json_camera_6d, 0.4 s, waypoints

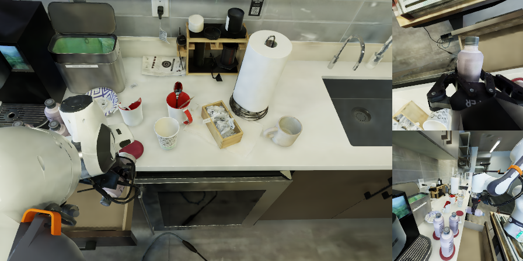R -249 154 820, 2 62 78, -98 -16 15, 64. Camera 1047, 5 -56 -82
{"arm": {"position": [-0.249, 0.154, 0.820], "rotation": [-0.216, 0.768, -0.603, -0.976, -0.156, 0.151], "gripper": 0.064}}

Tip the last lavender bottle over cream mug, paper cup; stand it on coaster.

{"arm": {"position": [-0.147, 0.120, 0.807], "rotation": [-0.517, 0.489, -0.703, -0.755, -0.647, 0.105], "gripper": 0.024}}
